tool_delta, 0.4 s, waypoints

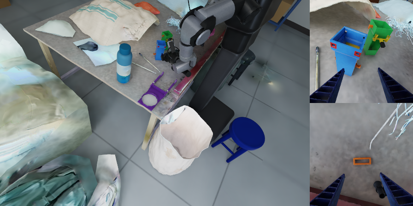R 486 796 1242, -21 97 7, 26 -2 96, 78. L 218 771 992, -25 38 89, 90 -25 36, 74. Camera 868, 14 81 57, 99 -17 0

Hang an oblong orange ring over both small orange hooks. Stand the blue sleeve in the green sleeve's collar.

R500501500500500500501 L497474492487507523501
